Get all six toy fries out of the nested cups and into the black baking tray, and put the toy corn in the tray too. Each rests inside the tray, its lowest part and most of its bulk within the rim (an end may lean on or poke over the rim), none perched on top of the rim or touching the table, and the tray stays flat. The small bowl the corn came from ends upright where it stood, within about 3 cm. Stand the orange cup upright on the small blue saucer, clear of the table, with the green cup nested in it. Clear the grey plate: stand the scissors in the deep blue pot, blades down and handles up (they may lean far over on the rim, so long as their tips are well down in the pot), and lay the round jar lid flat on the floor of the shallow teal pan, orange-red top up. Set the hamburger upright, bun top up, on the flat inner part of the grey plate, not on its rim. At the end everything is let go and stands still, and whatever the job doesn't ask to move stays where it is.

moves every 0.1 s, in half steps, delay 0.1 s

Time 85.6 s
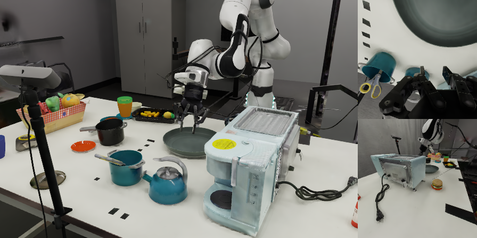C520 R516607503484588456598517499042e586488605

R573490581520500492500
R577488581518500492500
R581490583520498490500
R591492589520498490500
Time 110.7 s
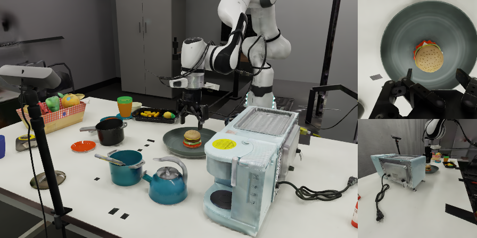C520 R519610530499600497574499433088e588486607

R512458530506500498500
R510484530506500498500
R510492530508500498500
R510492530506500498500
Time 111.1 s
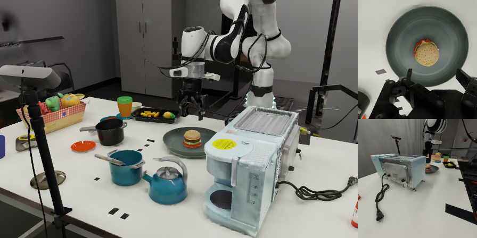C520 R519606531500600498574499432088e590483610

R508490524
R506488518
R506488512
R506490506
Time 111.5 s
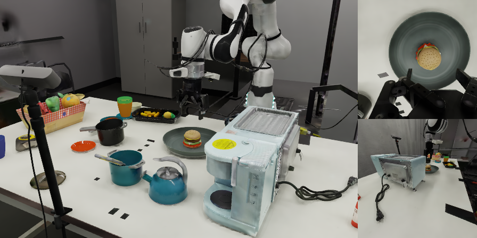C520 R520605534500600499574499432088e591482610

R504496502
hold
hold
R500502496
